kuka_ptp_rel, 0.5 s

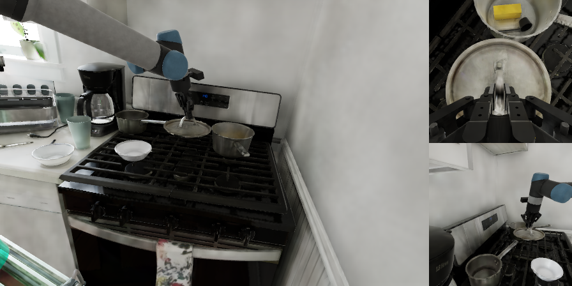R joints -221 -64 85 -129 -94 11, 620 -387 210, 18 -25 -95, -80 -60 1, 12. Camera -242 -554 498, 91 5 -42, 11 -99 11

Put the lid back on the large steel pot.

PTP_REL {A1 -2.13, A2 8.44, A3 -14.86, A4 6.19, A5 1.63, A6 -4.46}
GRIP(0.1)
